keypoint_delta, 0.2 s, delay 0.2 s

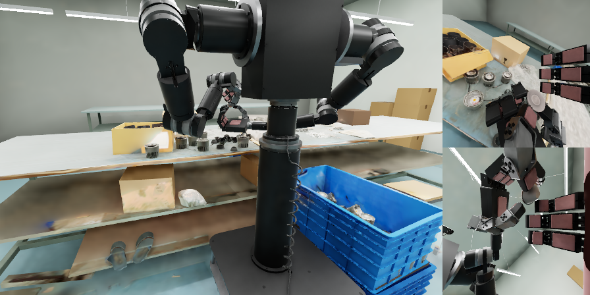R 50 116 1352, -28 -58 77, -93 -3 -36, 27, tips -23 92 161, -25 131 159, -40 137 123, -36 158 99. L 51 96 1353, 52 81 26, 23 16 -96, 63, tips -22 -98 158, -20 -163 175, -26 -184 149, -25 -203 121. Camera 389, 0 28 96, 100 0 0

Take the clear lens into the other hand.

R500500500496500498504500502t500500500i500500500m500500500r500500500 L499500502500499504502500496t501500499i500499501m501499501r500499500
